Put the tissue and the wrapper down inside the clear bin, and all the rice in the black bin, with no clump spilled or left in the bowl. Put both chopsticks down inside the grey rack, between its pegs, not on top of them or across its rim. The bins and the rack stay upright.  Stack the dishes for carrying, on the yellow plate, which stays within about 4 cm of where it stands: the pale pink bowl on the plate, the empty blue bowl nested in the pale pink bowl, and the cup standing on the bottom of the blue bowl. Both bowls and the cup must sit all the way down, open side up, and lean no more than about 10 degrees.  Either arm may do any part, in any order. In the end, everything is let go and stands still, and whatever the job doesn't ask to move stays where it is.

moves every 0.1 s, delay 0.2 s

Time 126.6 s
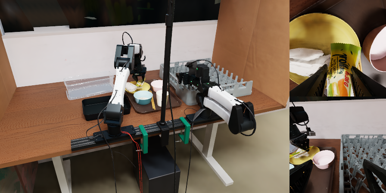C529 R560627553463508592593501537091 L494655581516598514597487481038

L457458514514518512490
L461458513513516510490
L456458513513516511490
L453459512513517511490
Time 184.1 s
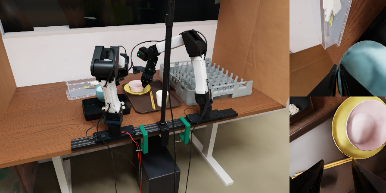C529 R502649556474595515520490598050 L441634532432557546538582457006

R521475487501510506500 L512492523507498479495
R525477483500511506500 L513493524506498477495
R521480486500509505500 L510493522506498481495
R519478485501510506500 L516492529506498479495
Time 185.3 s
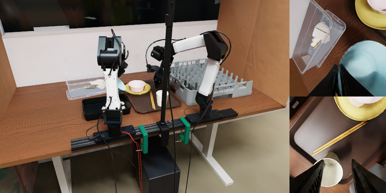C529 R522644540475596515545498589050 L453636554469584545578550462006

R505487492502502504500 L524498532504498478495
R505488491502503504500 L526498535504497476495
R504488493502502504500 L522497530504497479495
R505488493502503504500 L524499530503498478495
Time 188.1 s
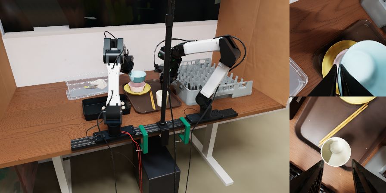C529 R530641530473595517557501582050 L478644588530582549594484469006

hold
hold
hold
hold
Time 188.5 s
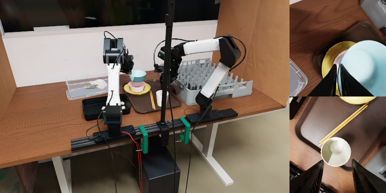C529 R530641530473595517557501582050 L478644589531581549594483469006

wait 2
R495509501500499500540 L498508495500497500495
R493518502500498500540 L497513493500494500495
R493525501499498499519 L496519487498493500495
R499524498498499497500 L496513486498494501495
R499521498498499497500 L497507491500496502495
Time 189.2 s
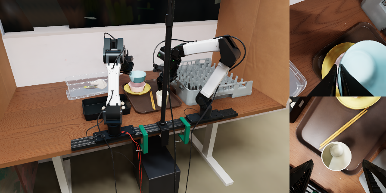C529 R528642532470594519556501583089 L478647589531581550594482471006

R497518499 L498503494501497502495
R498519499498499498500 L498504494501498502495
R499518499 L499505494
R500517499 L499506494
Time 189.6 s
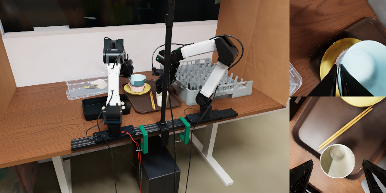C529 R527647532471594518555501584090 L477651588529582550595481475006

R500517499498499497500 L499507494
R500517498498499497500 L499509493
R499516498 L499510493
R500513498 L499509493
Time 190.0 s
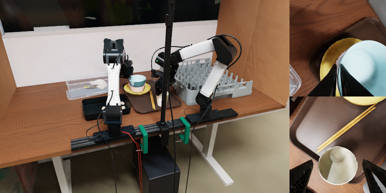C529 R526650532471594518555501584090 L477653588529581551595481475006

R502511498 L499508493
R502509498 L499507493
R502509498 L499507493
R502508499 L499507493
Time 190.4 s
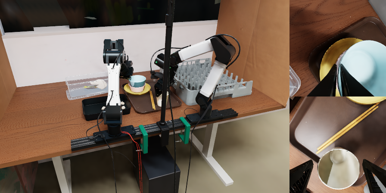C529 R525651532471594518554501584090 L477653588529581551595481475006

R502509499 L499507493
R502507499 L499504494
R502504499 L499499497
L500496499
L500494500
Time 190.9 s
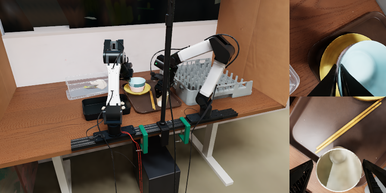C529 R526653531473595517554501584090 L477656586528582550596482476006

L500494500
L500494500
L500495500
L500495500
L500496501
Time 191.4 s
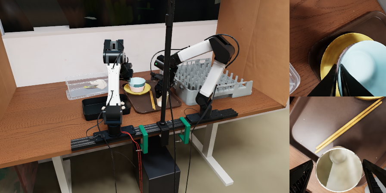C529 R526654531473595516554501584090 L476656586527582550596483477006

L501497501
hold
hold
R500499501500500501495 L500499501501500500540
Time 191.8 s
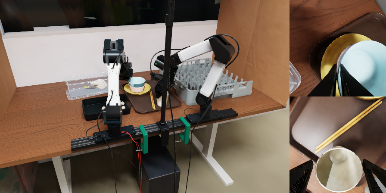C529 R526654531473595516554501584090 L476655586527582550596483477006

R500499500500500501495 L500499501501500500540
R499499500500500500490 L500499500500500500540
R499498500500500500490 L500501499500500500516
R499497500500500501490 L500491499500500500508
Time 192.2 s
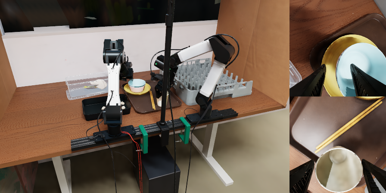C529 R526654531473595516554501584084 L476655586527582551596483477048

R499497500500500501490 L500482499
R499480500500500500490 L500472500
R499463501501500500495 L500464506
R494447504502500503495 L500459509504500500500
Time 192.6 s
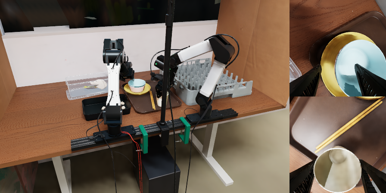C529 R527654531474595516554501584075 L476654584527583549596482477060

R489438508504501506495 L500459509504500500500
R491456506504500506505 L501471508503500500500
R492475505503500505500 L501482507503500500500
R496488503502500503500 L500491505
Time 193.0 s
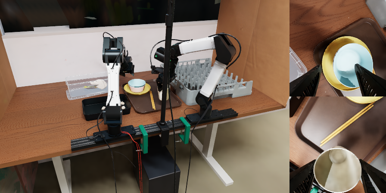C529 R527641530476596515554501584075 L476644585527583549596482477060

R496490502 L500494504
R496490503 L500494504
R496490503 L500494504
R496491502 L500494504
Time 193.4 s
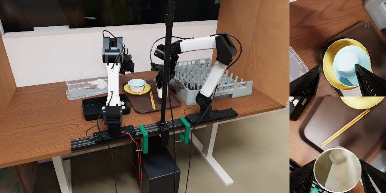C529 R527639531474595516554501584075 L476642585527582550596483477060

R498494501 L500497503
R499497500
hold
hold
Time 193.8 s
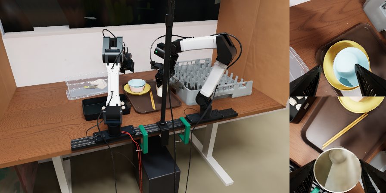C529 R526637531473595517554501584075 L476640586527582551596483477060

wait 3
L500502500
hold
hold
L500502500
R491497512500502500500 L496501490499499501500
R482495524 L492499481499497502500
R475496531499503499500 L489498471499496503500
R475501534498503498500 L487495468500495503500
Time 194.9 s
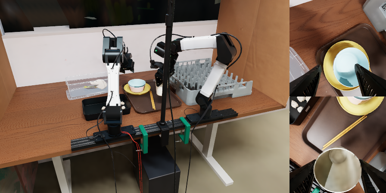C529 R524635533471594518554501584075 L476640585527582551596483477060

R475500535499503499500 L485493468500494503500
R475500535 L482496468499494504500
R475501535499502499500 L481499467499494504500
R475503534499502498500 L482500467499494504500
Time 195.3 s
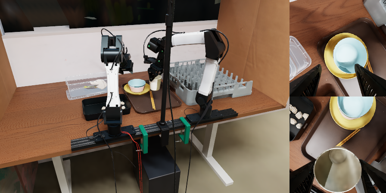C529 R514632544472594519558500582075 L474637576523582552597485480060

R476505534498503498500 L482500467498494504500
R477507534498503498500 L482500467499493504500
R477508536498503498500 L482501466498493504500
R477509535498503498500 L483502465498493504500
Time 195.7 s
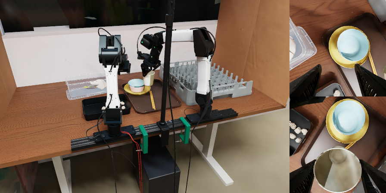C529 R505630556472594520560500580075 L470635567518583553598489485060

R476510536498503498500 L483503465497494504500
R476511536498503498500 L483504464497494504500
R476511536499504498500 L482504465497494504500
R479523533498504498500 L482504464497493505500
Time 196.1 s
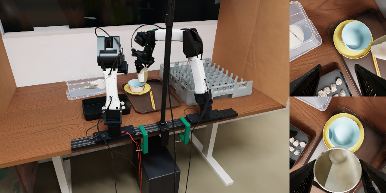C529 R496629567473594521562500578075 L465633557512584553599492490060

R482533529498504498500 L482504463497493505500
R488539524497504498500 L483505466497494504500
R494539517498503498500 L485506471497495504500
R498535511498502498500 L488508475497496503500
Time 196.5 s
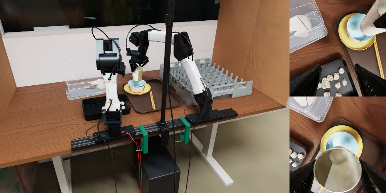C529 R487633576473594521563501577075 L461631547507584553600495496060

R503533505498502498500 L490510478497497503500
R507538501496502496500 L491509481497497503500
R509537499496502495500 L492510483497498503500
R508531501496502496500 L493510485497498502500
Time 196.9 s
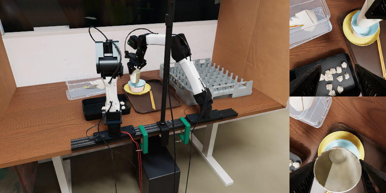C529 R484639580471593523564501577075 L458630542503584554600497500060

R508529500496502496500 L493511485496498502500
R507529501497502496500 L494510486497499502500
R508531500497502496500 L494511486497499502500
R508531500496502496500 L494510486497499502500
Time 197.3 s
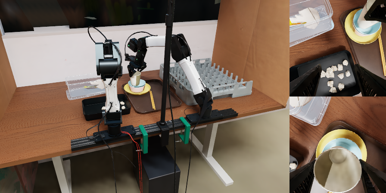C529 R484642580472593523564501577075 L457629539501585553600498501060

R509528499496502496500 L495511488497499502500
R508524500497502496500 L496511490497500502500
R509523500496502496500 L496512491496500502500
R508522500496502496500 L496512492496500502500
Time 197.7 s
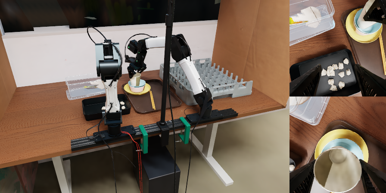C529 R484645580472593523564501577075 L456629538501584554600498502060

R508522500497502496500 L496511492497500502500
R508522500497502496500 L496511493497500502500
R507520500497502496500 L497509494
R505514501498501497500 L498504497
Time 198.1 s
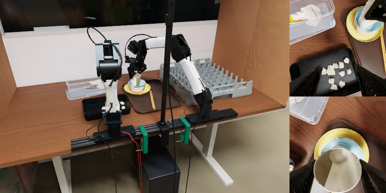C529 R485646580473594522564501577075 L456630537500585552600499502060

R503506501 L499502499
R502502500
R502502500
R502502500
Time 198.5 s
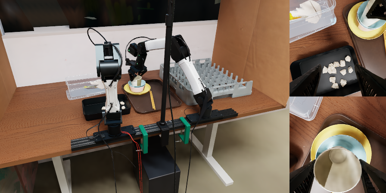C529 R486650580475595520565501576075 L455632535499586551600500502060

R502502500
R502502500
R502502500
R502502500
R502502500
R502502500
R502502500
R502501500500500500516
R502501500500500500516
R499497500500500501509
R494491501
R500472493501501502500
